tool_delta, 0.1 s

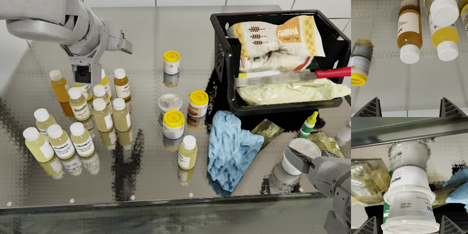R 316 466 307, 9 60 79, -99 1 11, 74. L -144 372 552, 6 67 74, -100 0 8, 71. Camera 547, 3 75 66, 100 -4 0

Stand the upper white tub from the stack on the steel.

R500502500500500500491 L500500500500500500501
